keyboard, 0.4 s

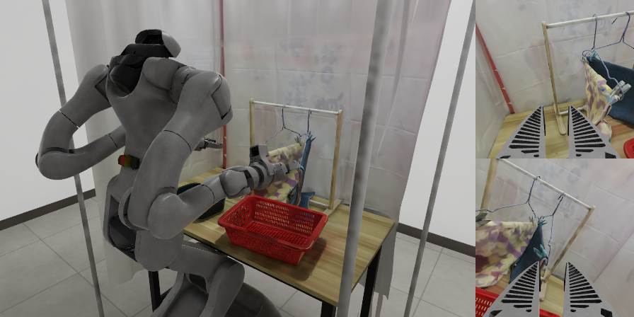R 193 446 1129, 60 18 78, 76 -46 -47, 45. L -91 437 1381, 64 35 68, 69 14 -71, 44. Camera 734, 0 34 94, 100 0 0

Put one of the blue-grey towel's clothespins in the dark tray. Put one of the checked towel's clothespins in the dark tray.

R> d1 f11 w32 k5 q3 l11 x1 L> d45 s24 i10 e5 j6 x3
